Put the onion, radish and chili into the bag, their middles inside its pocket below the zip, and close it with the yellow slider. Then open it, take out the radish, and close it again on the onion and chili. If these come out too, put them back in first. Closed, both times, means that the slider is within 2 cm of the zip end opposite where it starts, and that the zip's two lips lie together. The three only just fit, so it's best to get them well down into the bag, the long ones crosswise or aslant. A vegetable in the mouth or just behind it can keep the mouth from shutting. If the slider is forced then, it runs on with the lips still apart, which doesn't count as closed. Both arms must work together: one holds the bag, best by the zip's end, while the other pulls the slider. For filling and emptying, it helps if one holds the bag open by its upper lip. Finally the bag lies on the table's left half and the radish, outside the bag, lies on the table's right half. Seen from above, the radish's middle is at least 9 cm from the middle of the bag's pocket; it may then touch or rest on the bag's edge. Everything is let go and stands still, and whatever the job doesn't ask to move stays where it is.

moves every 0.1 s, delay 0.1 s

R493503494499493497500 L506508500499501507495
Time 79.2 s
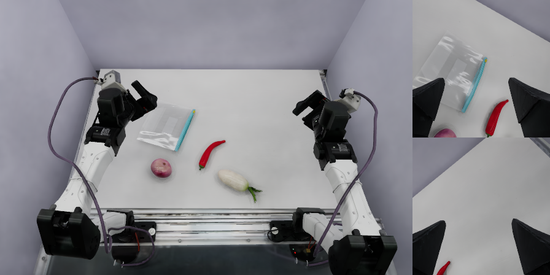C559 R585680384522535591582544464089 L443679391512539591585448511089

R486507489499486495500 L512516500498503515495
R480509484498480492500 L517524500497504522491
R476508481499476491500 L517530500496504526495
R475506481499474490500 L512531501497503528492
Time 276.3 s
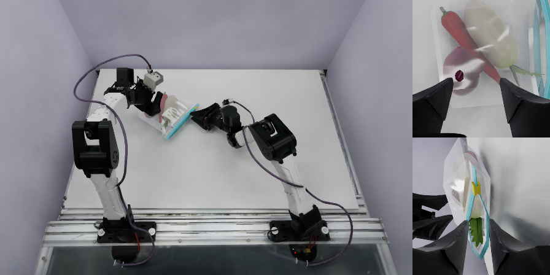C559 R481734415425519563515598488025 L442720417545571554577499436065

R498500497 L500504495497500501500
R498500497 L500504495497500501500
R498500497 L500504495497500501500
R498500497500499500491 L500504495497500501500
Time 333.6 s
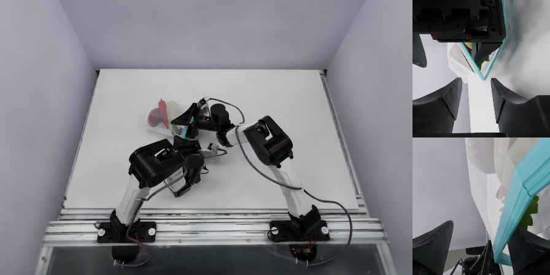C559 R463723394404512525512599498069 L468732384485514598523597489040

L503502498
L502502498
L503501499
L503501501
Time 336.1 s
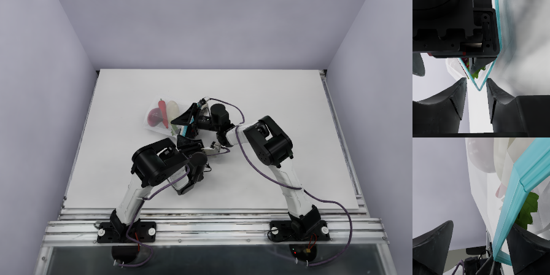C559 R463723394404512525512599498069 L470733386485515598523597489028

hold
hold
L500499501500500500494
L500499501500500499494
hold
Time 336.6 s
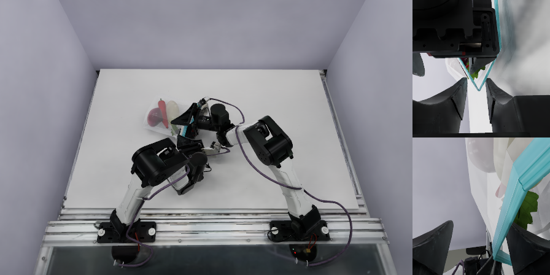C559 R463723394404512525512599498069 L470733386485515598522597489024

hold
L501498501
hold
L501498501501500499494
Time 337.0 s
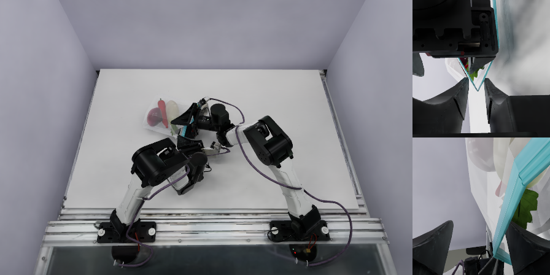C559 R463723394404512525512599498069 L470734386485515598522597489022

L500498501501500499494
R501500501
R501500502
R502501503
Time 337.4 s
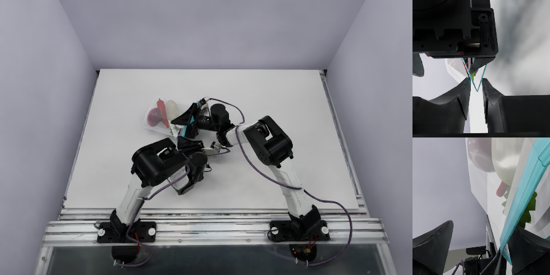C559 R463723394404512525512599498069 L470734386485515598522597489017

R502501503
R503501504
R503501505
R504501507 L500498500501500499494
R504501507 L500499500500500499494
R503501506 L500499500500500500495
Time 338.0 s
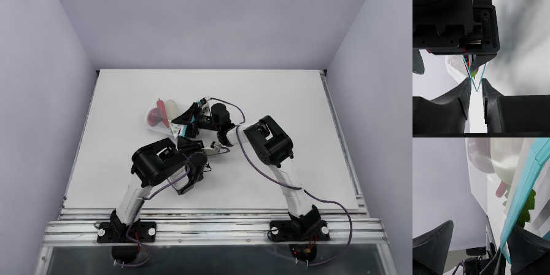C559 R464723395404512526512599498069 L471733386485515598523597489014

R501502504
R500502503
R500502503
R500501503
R500502503
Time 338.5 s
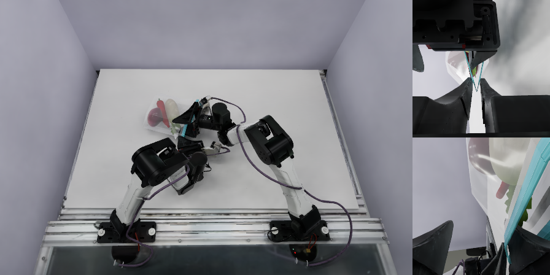C559 R464723395404512526512599498069 L471733386485515598523597489012

R500502503
R500502502
R500502501
R500502500
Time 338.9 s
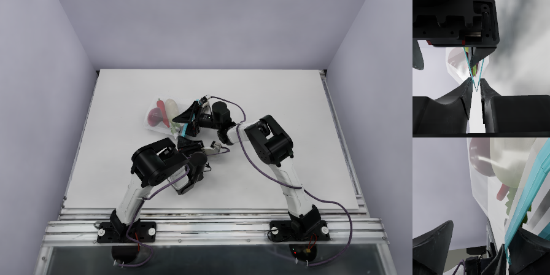C559 R464723396404512525512599498069 L471733386485515598523597489011

R500502499
R500502499
R500503499
R500502499
R500502499
R500502499
R500502499
R503502501
R506501503
R509500504
R511500505
R512499504
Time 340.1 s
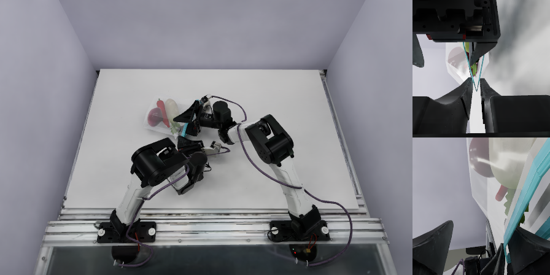C559 R466723397404512525512599498069 L470733386485515598523597489011

R512498502
R514498499
R515497498
R519496496
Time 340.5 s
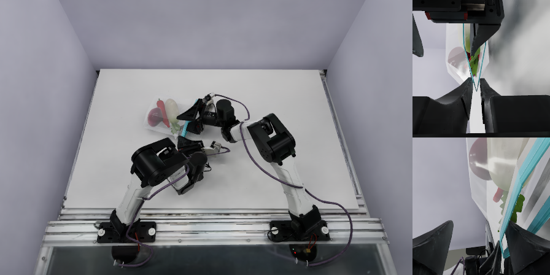C559 R469724399404513526512599498069 L470733386485515598523597489011

R521492495
R522488494
R521483493
R518481492502499502500
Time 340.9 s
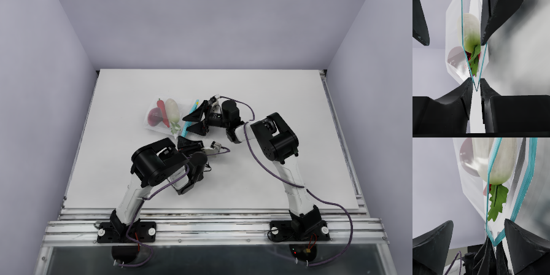C559 R475726399404515526514599495069 L470733386485515598522597488011

R516481493503499502500 L500499500501500499495
R513480493504499503500 L500499500501500499495
R511477494505499503500 L500500499
R510475495505499503500 L500500499
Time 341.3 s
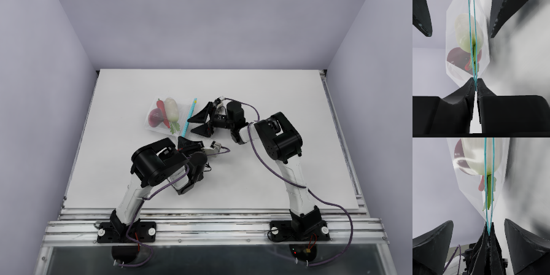C559 R480728398405516525515599492069 L470733386485515598523597489004

R509473495506499504500 L500500499500500500496
R509473496506499504500 L500501499
R507475496506499504500
R505476496506499503500
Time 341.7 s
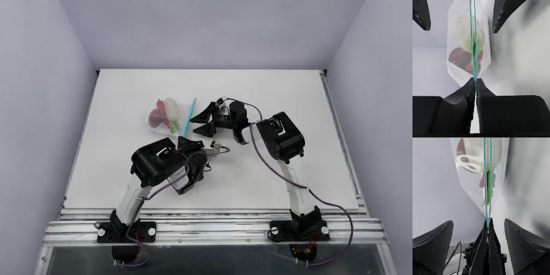C559 R482727398405516525514599492069 L470733386485514598524597490003

R503476496506499503500
R502476496505499503500
R502476496505499503500
R502477496505499503500
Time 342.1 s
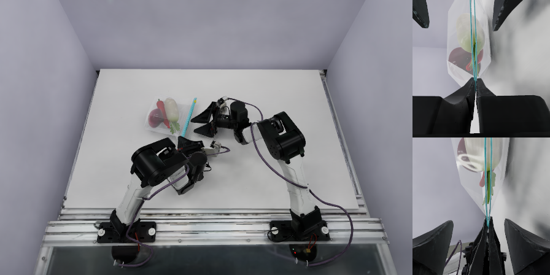C559 R482727397404516525514599493069 L470733386485514598524597490003

R501478498505499503500
R501484500504500502500
R501494500
R501503500
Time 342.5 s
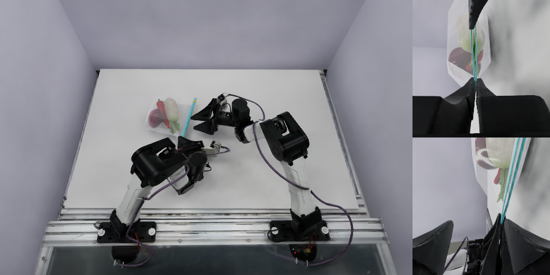C559 R482720397404511525511599498069 L470733386485514598524597490003

R500506500
R500505500
R500505500
R500505500
R500505500
R500505500
R500504501
R500504501
R500504501
R514504505499500500489
